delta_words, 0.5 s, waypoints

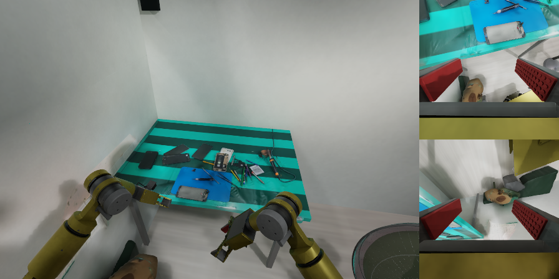R 30 706 363, -45 87 19, -41 -1 -91, 83. L -201 667 518, 23 84 50, 91 -1 -41, 83. Base. Camera 776, 0 58 81, 100 0 0

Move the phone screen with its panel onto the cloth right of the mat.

R right 0 tipaway 0 L right 0 B524494512
